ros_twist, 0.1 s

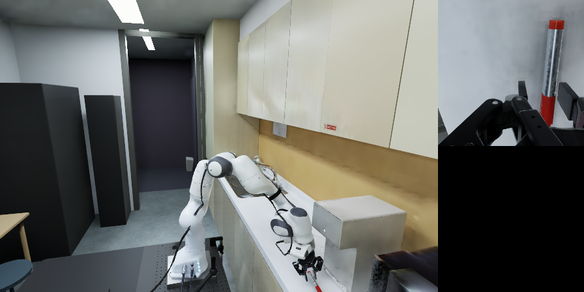R 501 -334 46, 23 -4 -97, 96 -17 23, 39. Camera -98 -1107 863, 20 96 -21, 98 -21 0

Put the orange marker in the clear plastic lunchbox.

twist: {linear: {x: 0.019, y: -0.008, z: -0.032}, angular: {x: 0.00, y: 0.00, z: 0.00}}
gripper: {position: 0.040}
